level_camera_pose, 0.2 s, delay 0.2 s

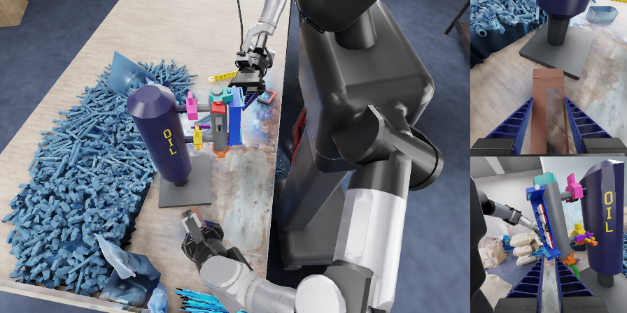R 16 601 556, -23 -12 -97, -95 22 20, 21. L -119 838 259, -36 63 69, 86 -7 51, 59. Camera 887, 0 85 53, 100 0 0
R504650389477488403405522520021 L470710315464563569586493551059

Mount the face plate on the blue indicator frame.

R508659391466485407410533528021 L478706325468556576590494542019
